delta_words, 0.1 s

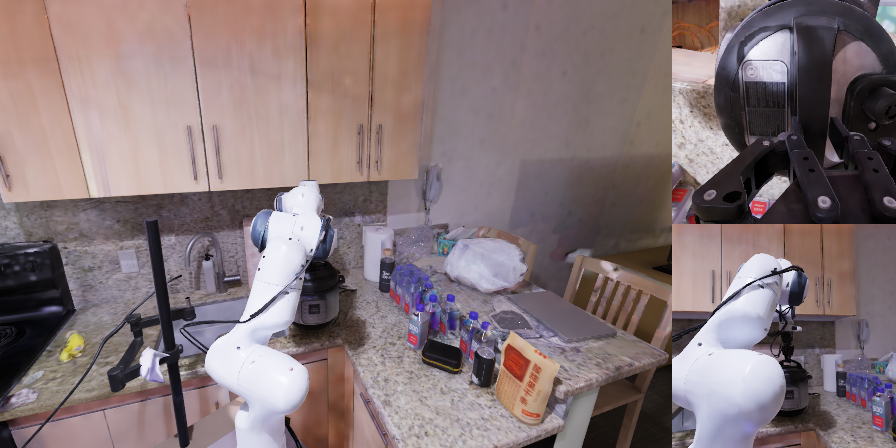R -102 553 1262, 1 100 1, -47 -1 88, 30. Camera 836, 0 29 96, 100 0 0

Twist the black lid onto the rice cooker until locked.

R left 1 down 5 near 2 tipnear 1 cw 6 tipleft 1 close 30
